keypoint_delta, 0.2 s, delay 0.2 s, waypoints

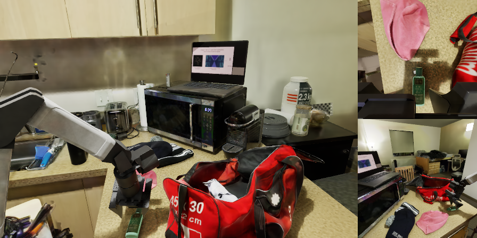R -166 513 542, -3 91 42, 100 4 -2, 68. Camera 561, -1 34 94, 100 4 0

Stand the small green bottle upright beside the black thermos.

R506498549512524413503518407
